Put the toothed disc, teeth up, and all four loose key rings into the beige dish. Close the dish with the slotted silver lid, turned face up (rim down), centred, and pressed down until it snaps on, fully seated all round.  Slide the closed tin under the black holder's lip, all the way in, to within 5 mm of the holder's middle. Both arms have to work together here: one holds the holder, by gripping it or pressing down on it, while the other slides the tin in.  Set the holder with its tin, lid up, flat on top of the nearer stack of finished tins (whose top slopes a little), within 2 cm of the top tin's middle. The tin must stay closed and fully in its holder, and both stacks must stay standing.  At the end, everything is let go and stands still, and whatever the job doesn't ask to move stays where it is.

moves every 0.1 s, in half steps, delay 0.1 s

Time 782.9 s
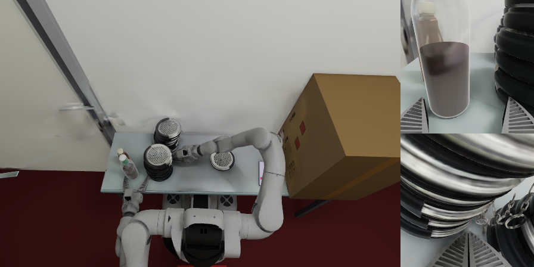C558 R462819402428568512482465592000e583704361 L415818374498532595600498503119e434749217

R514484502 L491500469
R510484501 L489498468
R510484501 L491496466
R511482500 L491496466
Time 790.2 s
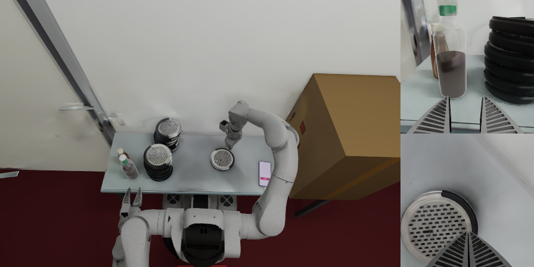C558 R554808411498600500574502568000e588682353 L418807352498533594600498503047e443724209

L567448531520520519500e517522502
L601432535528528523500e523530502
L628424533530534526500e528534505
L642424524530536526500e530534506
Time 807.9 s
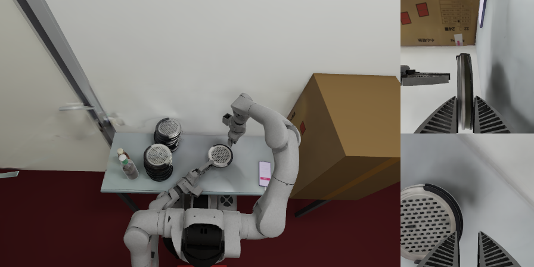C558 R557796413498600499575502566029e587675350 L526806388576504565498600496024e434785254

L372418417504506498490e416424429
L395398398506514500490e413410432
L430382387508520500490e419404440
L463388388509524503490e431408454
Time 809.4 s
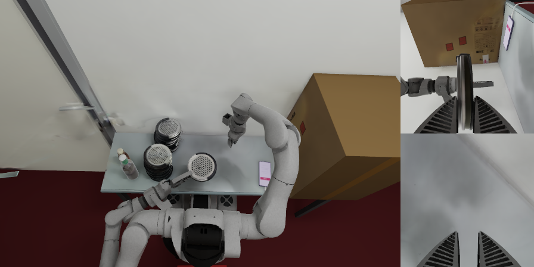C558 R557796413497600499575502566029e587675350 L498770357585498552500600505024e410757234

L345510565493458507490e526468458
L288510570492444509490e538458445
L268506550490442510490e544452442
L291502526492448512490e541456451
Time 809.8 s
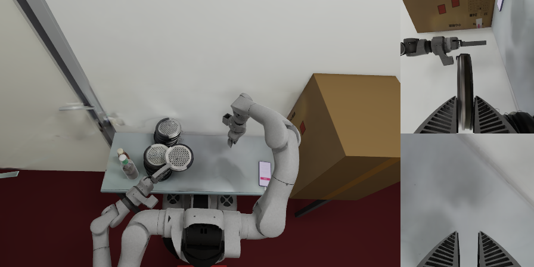C558 R557796413497600499575502566029e587675350 L465769369567504574494600501024e414752228

L360502508495466509490e530468468
L439504500496484502490e514486485
L482504499
L493504502
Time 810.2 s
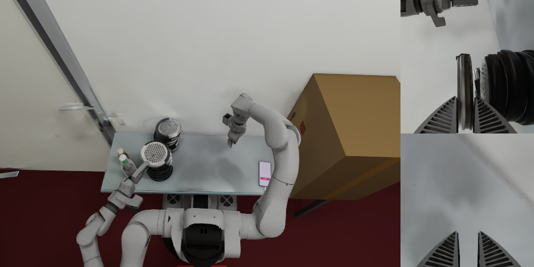C558 R557796413497600499575502566029e587675350 L442769371551509585490599496024e419746222

L496504502
L496504502
L496504502
L496502502
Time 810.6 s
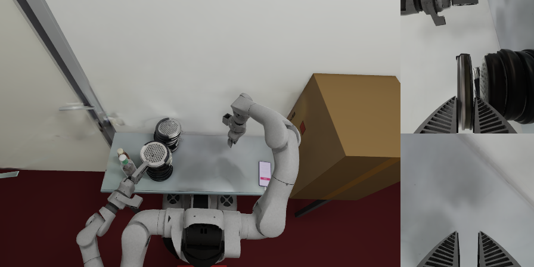C558 R557796413497600499575502566029e587675350 L442769371551509586490599496024e419746222

L499502501
hold
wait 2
L500512500
L501524499
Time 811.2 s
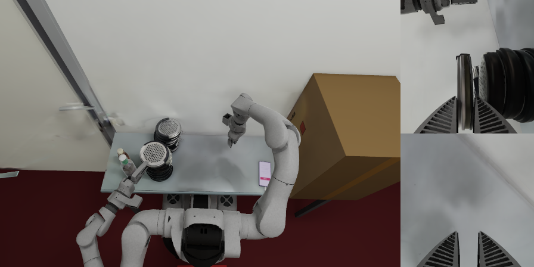C558 R557796413497600499575502566029e587675350 L441770372550509586490599495024e419747222

L504530498
L506524500
L504516498
L504510498
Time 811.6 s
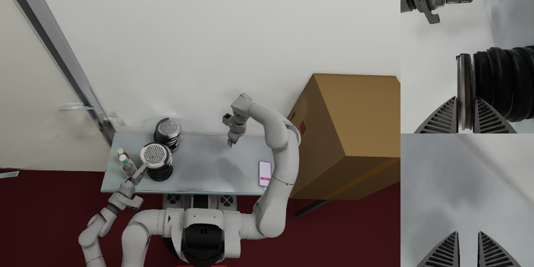C558 R557796413497600499575503566029e587675350 L441775372550510586489599495024e420749222

L506506497
L506504497
L506504497500502500517
L506504497500502500517
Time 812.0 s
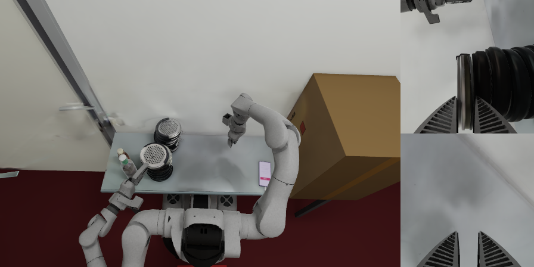C558 R557796413497600499575503566029e587675350 L441775372550509586490599496025e421750223

L506504497500502500514
L504504498
Le494492500
Le494492497
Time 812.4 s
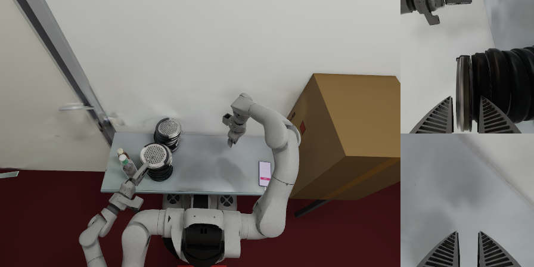C558 R557796413497600499575503566029e587675350 L441776371551509586490599496039e421751223

hold
L493498493
L487498485
L484500479
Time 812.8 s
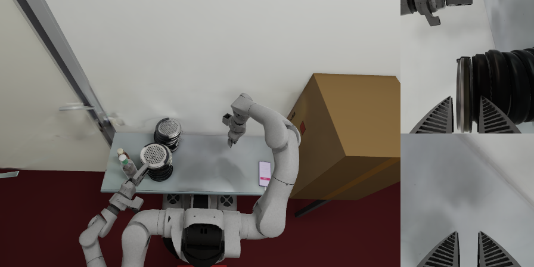C558 R557796413497600499575503566029e587675350 L441776371551508586490599496039e420749222

L487500479
L490500482
L492492485
L494482486e490460488
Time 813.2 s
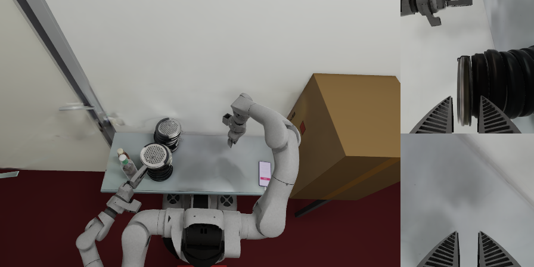C558 R557796413497600499575503566029e587675350 L439775367551509586490599496039e421747221

L500472492e484456488
L500470500
L503468503
L501476501
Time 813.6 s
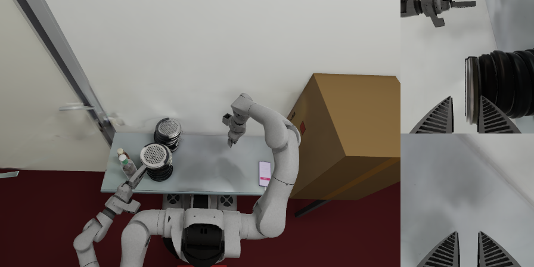C558 R557796413497600499575503566029e587675350 L439771366551508586490599496039e419742219

L499488501
L497496503
L497496503
L497496500
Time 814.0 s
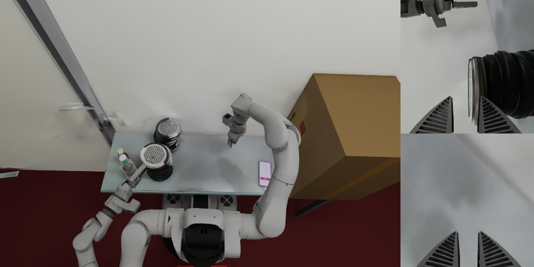C558 R557796413497600499575503566029e587675350 L439769366551509586490599496039e419740219

L497496500
L499496501
L499496501
L499496501
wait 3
L505500510
L512500519
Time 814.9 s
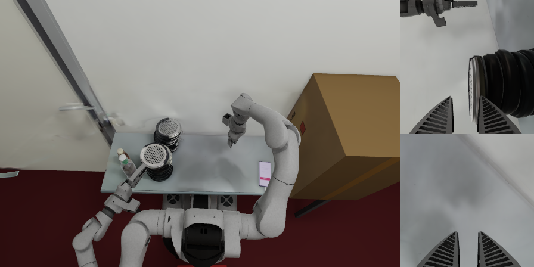C558 R557796413497600499575503566029e587675350 L439768367551509586489599496039e418740219

L518502525
L521502528
L518502525
L512502514
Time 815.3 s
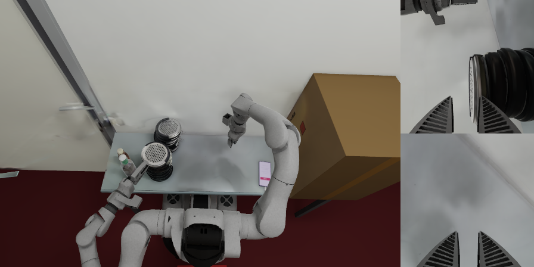C558 R557796413497600499575503566029e587675350 L441769371550509586489599496039e417741221

L507502507
L501496493
L497492483
L495492479
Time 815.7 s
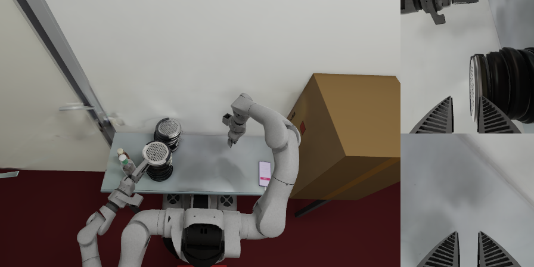C558 R557796413497600499575503566029e587675350 L442768372550509586489599496039e416742221

L500486483
L503476489
L504474490
L503476491e510492493
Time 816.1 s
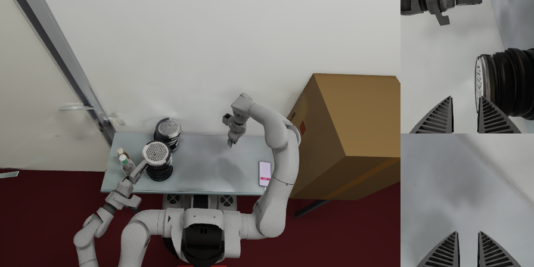C558 R557796413497600499575503566029e587675350 L441763369551508586490599496039e417738219

L500488494e511504497
L504484493
L503478491
L504476490
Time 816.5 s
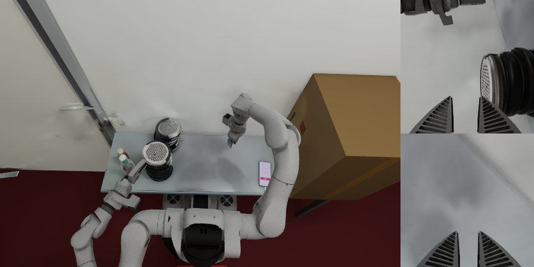C558 R557796413497600499575503566029e587675350 L440759368550508586490599496039e418736218

L503476491
L501486493e511504497
L500500497e511516500
hold
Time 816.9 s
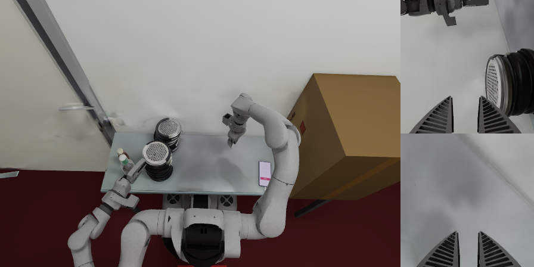C558 R557796413497600499575503566029e587675350 L441755367550509586490599496039e419734217

hold
L503502497
L503502497
hold
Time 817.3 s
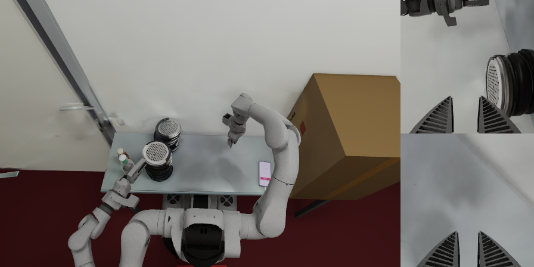C558 R557796413497600499575503566029e587675350 L441755367551509586490599496039e419735217

hold
hold
hold
hold
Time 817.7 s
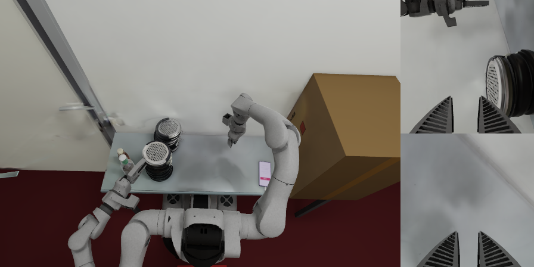C558 R557796413497600499575503566029e587675350 L441755367551509586490599496039e419735217

hold
hold
hold
hold
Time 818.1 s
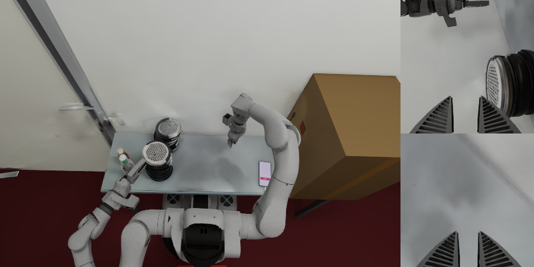C558 R557796413497600499575503566029e587675350 L441755367551509586490599496039e419735217

hold
hold
hold
hold
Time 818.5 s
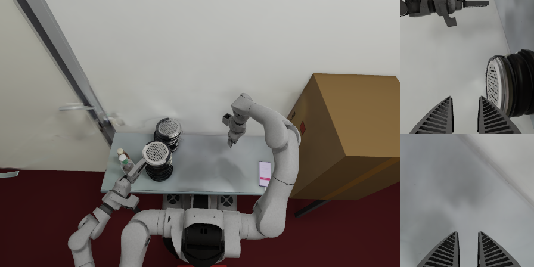C558 R557796413497600499575503566029e587675350 L441755367551509586490599496039e419735217

done
